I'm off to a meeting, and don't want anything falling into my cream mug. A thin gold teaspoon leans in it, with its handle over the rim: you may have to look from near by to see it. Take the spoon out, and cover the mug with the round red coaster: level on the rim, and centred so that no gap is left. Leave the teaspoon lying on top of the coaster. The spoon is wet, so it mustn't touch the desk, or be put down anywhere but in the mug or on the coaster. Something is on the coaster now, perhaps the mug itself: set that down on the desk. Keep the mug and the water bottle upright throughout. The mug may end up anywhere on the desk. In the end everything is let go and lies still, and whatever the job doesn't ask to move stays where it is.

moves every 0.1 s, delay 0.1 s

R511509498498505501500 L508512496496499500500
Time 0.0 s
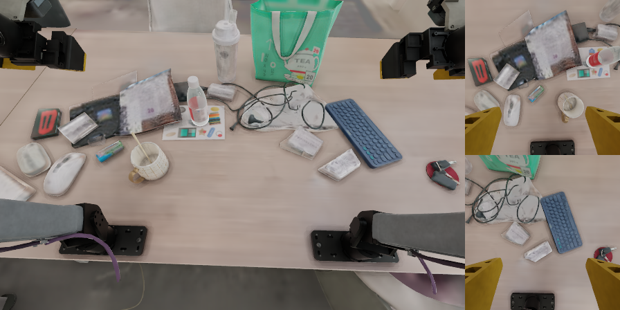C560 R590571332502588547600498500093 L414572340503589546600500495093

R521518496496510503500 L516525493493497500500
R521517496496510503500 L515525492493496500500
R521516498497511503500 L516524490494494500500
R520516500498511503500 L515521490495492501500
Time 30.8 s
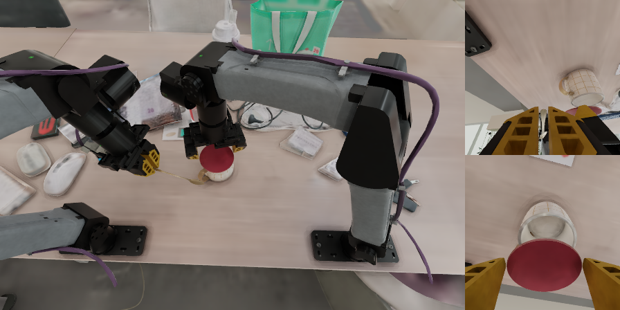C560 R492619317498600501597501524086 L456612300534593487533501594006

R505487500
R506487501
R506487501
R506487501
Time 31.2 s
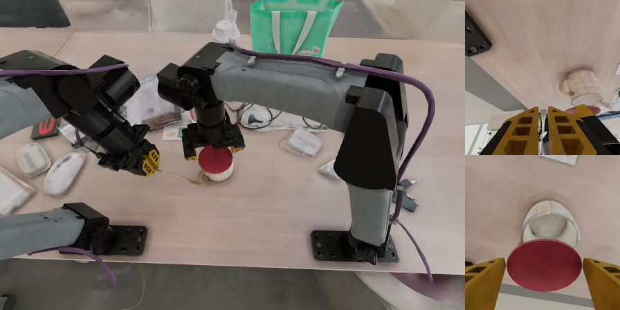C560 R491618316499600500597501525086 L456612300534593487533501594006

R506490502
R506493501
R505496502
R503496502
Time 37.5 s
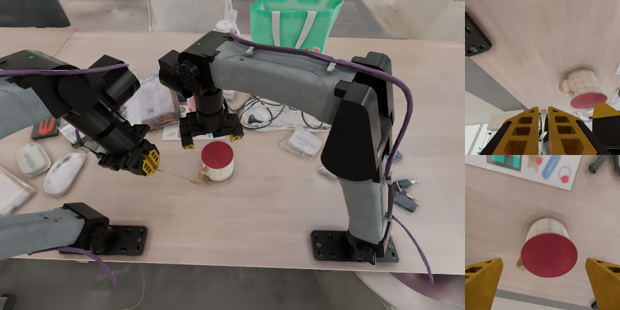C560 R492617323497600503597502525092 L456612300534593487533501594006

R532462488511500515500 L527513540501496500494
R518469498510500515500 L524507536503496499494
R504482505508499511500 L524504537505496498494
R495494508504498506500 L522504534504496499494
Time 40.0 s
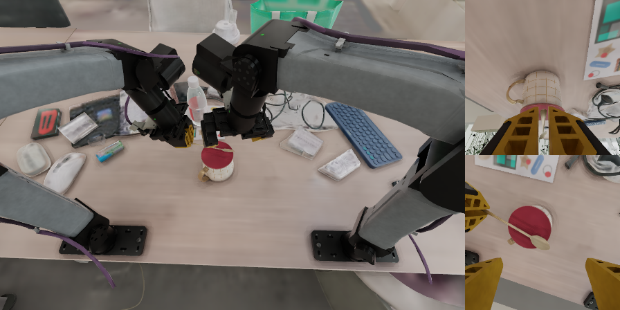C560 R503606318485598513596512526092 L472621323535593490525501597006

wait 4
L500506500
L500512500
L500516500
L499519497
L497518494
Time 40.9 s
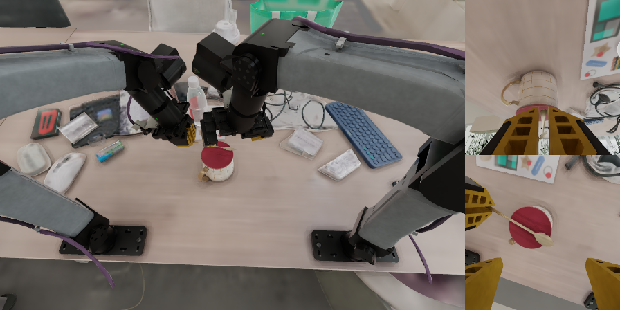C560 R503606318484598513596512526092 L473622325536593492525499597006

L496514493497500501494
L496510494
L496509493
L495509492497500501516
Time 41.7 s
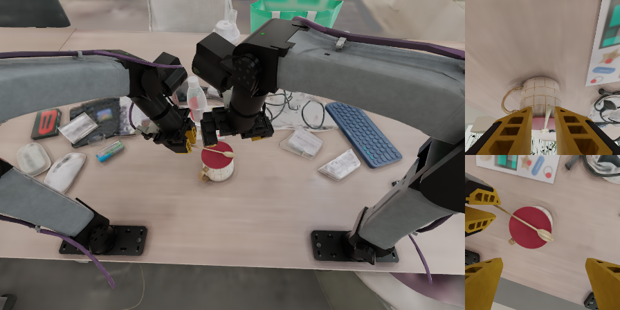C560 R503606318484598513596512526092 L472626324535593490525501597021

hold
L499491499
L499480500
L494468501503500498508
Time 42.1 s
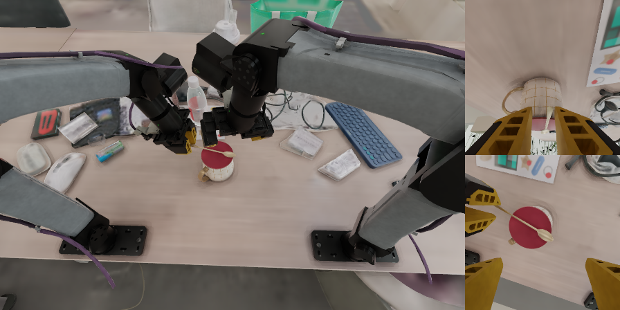C560 R503606318484598513596512526092 L472626323534593490525501597021

L490457503506500495508
L482449505510500493515
L477443506512501490511
L484455503510503492505
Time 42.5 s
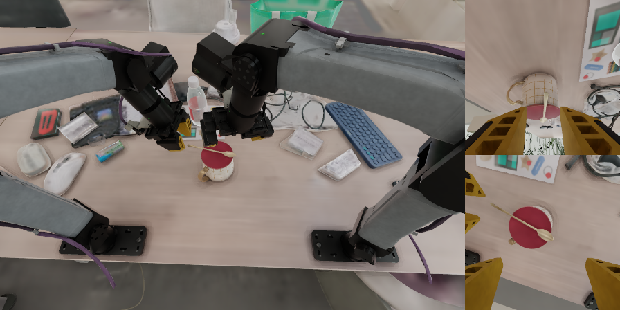C560 R503606318484598513596512526092 L468618325537593495523497597037

L493469499506504495500
L500482496503505497500
L501485498503504497500
L502484500503503497500
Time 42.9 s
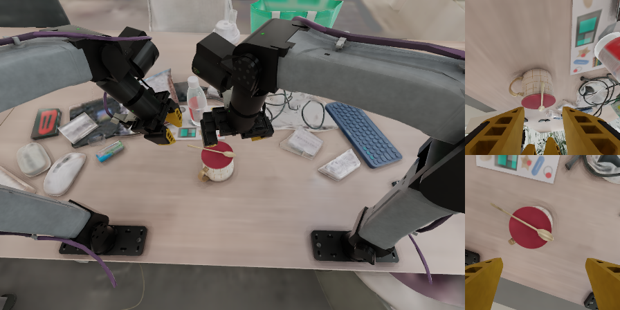C560 R503606318484598513596512526092 L465613325540592498523492597039

L502484500503503497500
L501486500503502497500
L500490500503501498500
L499494500
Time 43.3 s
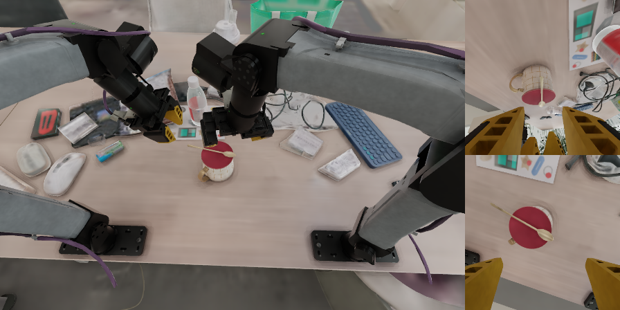C560 R503606318484598513596512526092 L466610325542591499525490596039

L499497501
hold
hold
hold
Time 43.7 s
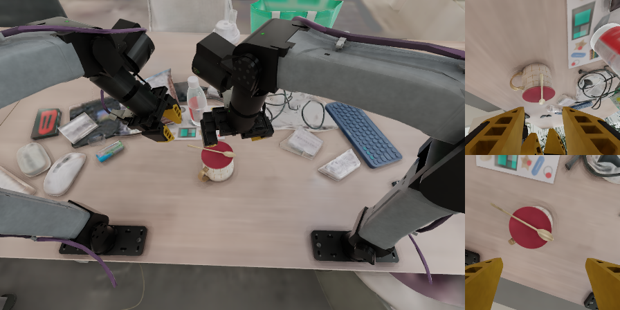C560 R503606318484598513596512526092 L465609325542591500525488596039

hold
hold
hold
hold
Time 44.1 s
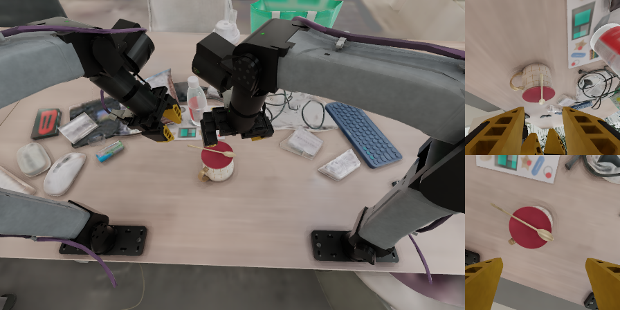C560 R503606318484598513596512526092 L465609325542591500525488596039

hold
hold
hold
hold
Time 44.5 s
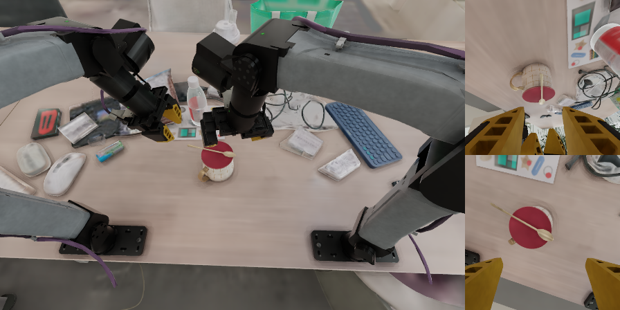C560 R503606318484598513596512526092 L465609325542591500525488596039

hold
hold
hold
hold
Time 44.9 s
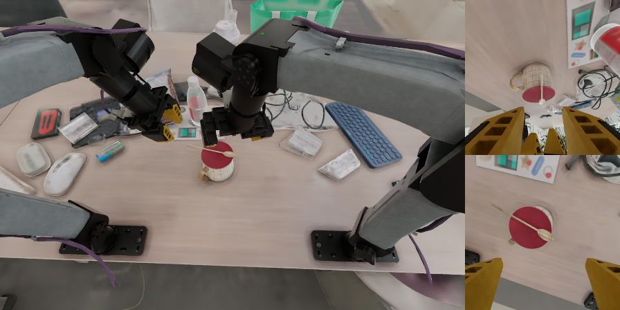C560 R503606318484598513596512526092 L465609325542591500525488596039

done
